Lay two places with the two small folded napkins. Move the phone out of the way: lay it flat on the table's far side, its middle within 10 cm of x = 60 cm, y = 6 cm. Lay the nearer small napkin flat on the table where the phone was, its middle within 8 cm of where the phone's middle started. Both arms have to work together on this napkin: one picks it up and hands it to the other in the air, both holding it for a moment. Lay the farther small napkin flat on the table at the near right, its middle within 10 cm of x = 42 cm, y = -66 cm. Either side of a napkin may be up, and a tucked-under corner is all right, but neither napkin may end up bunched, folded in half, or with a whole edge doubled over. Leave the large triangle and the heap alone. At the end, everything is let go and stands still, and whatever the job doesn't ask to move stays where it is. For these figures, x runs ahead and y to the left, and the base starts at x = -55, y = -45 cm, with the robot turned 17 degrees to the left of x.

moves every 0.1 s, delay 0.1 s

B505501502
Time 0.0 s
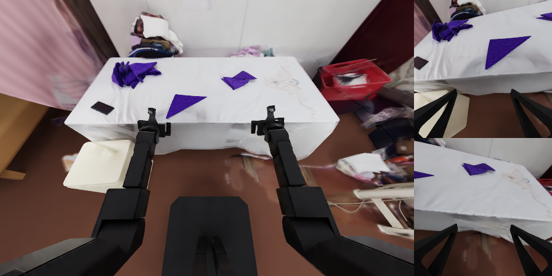C560 R573627351508552585598482501099e581605233 L435630348489553584599516503100e431606231

L500502499 B510503501
R498501499 L500502499 B514504501
R499501500 B518505501
L500502499 B519506501
L500502499 B519507501
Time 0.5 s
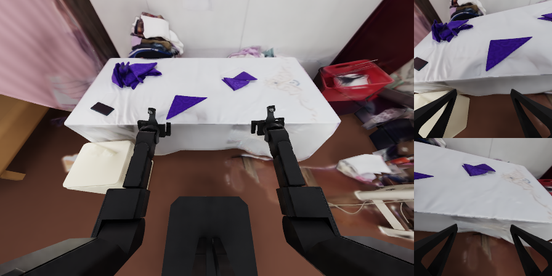C560 R570630353508552585598482501099e578608235 L433633350489553584599516503100e429609233

B519507501
B519507501
B519507501
B520507501
B520507501
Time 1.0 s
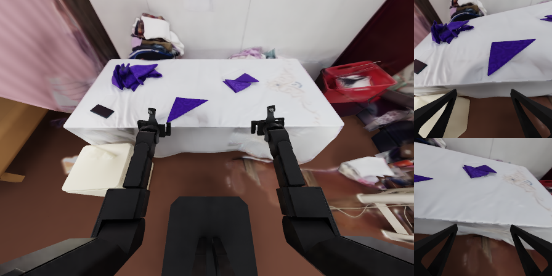C560 R574631351508552585598482501099e582608233 L437633348489553584599516503100e432609231

B520507501
B520507501
B519507501
B519507501
B519507501
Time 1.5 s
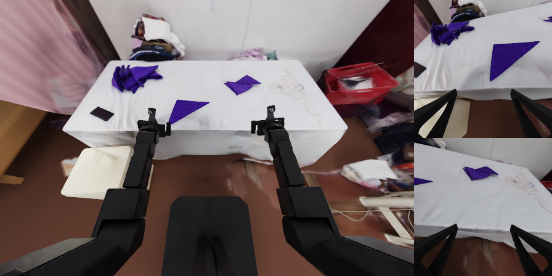C559 R576630352509552585598482501099e584608234 L439633350489553584599516503100e435609232

B519507501
B519507501
B520507501
B520507501
B520507501
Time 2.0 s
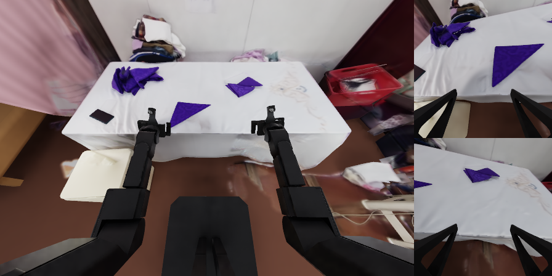C560 R573627354507552585598482502099e582605236 L436630350488553584599516504100e433605232

B520507501
B519507501
B519507501
B519507501
B519507501
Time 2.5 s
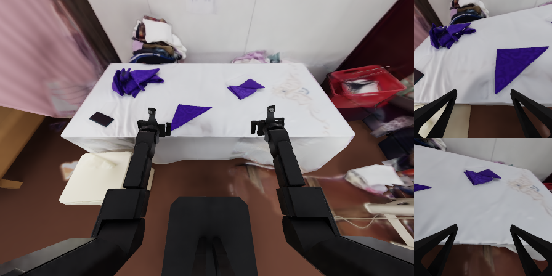C561 R571630350509552585598482500099e577608232 L433632348489553584599516502100e428608231

B519507501
B519507501
B519507500
B520507501
B520507501
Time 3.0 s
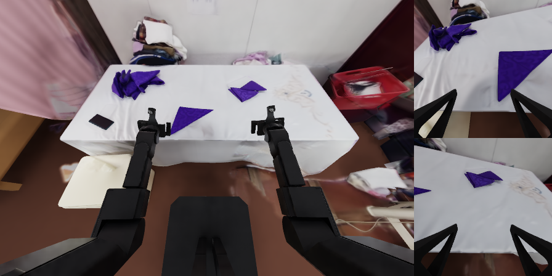C561 R571628348509552585598482500099e577606230 L433630347489553584599516502100e428606229

B520507501
B520507501
B519507501
B519507501
B519507501
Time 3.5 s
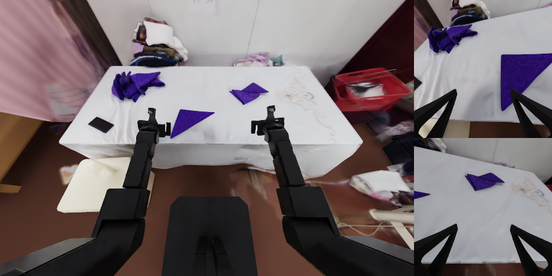C560 R573629351509552585598482501099e580607234 L436631350489553584599516502100e431607232

B519507501
B520507501
B520507501
B520507501
B520507501
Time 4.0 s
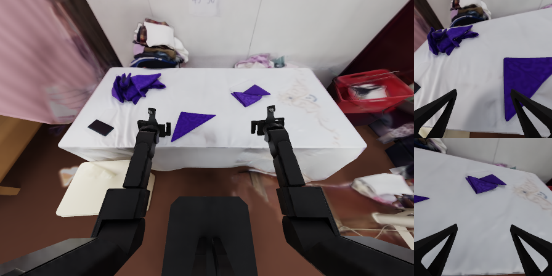C560 R574630351509552585598482500099e580608233 L436632349489553584599516502100e431608232

B519507501
B519507501
B519507501
B519507501
B519507501
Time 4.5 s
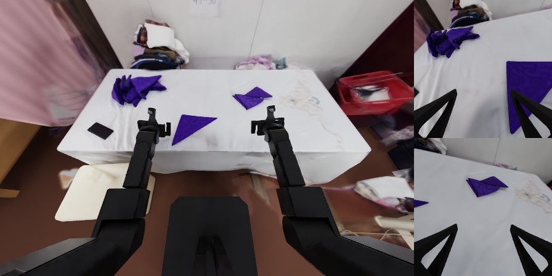C560 R580629351509552585598482500099e587607233 L443632349490553584599516502100e437607232

B520507501
B520506501
B520506501
B520507501
B519507501
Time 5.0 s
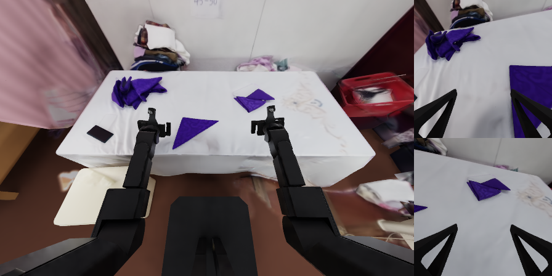C561 R574631351509552585598482501099e581609233 L436633349489553584599516503100e432609231

B519507501
B519507501
B519507501
B519507501
B520507501
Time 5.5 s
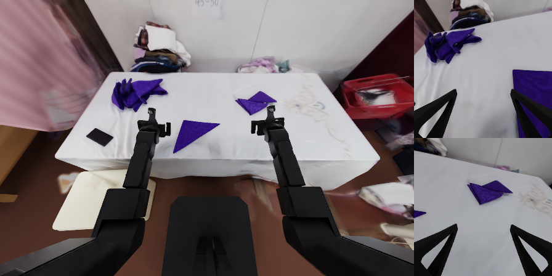C560 R573629352510552585598482500099e579607234 L435632351490553584599516502100e430607234

B520507501
B520507501
B520507501
B519507500
B519507501
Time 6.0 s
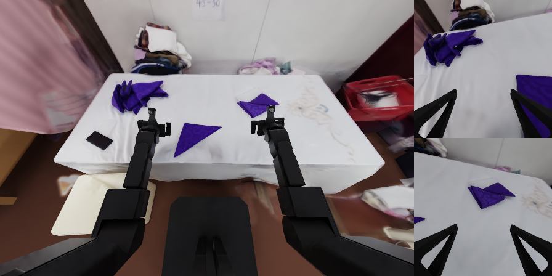C560 R577628351510552585598482499099e582606233 L439631352491553584599516501100e432607234

B519507501
B519507501
B519507501
B520507501
B520507501
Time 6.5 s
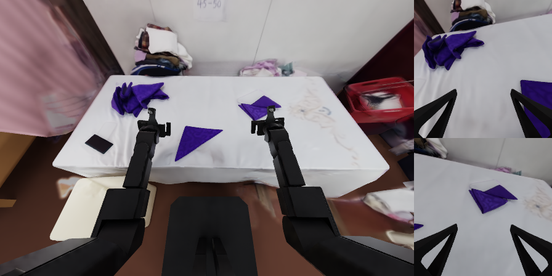C561 R575628351509552585598482500099e581606233 L437631349489553584599516502100e432607231

B520507501
B520507501
B519507501
B519507501
B519507501
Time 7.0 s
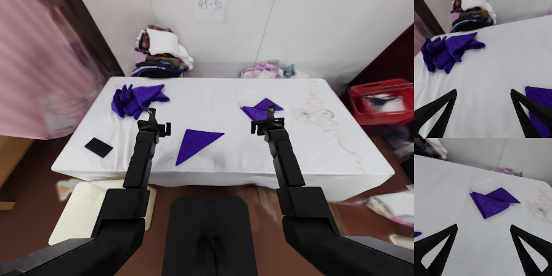C560 R571630350509552585598482501099e578607232 L434632347489553584599516503100e429608230

B519507501
B519507501
B519506501
B520506501
B520506501
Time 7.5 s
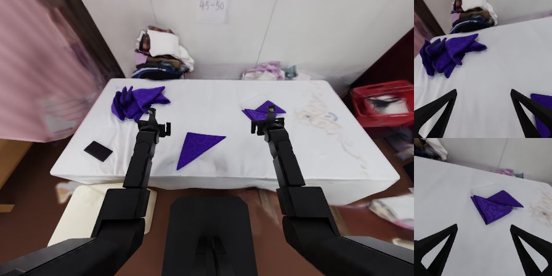C560 R572628350509552585598482501099e579606232 L434631348489553584599516503100e430607230

B520507501
B520507500
B519507500
B519507501
B514506501
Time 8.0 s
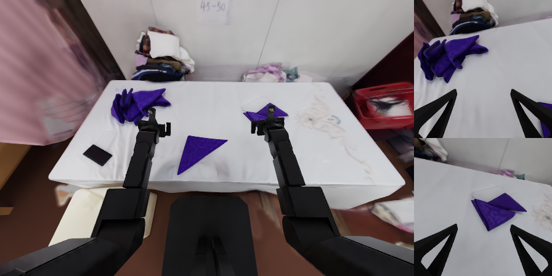C560 R574629353509552585598482501099e582607235 L437632351489553584599516503099e433607233

B510504500
B505503500
hold
hold
hold
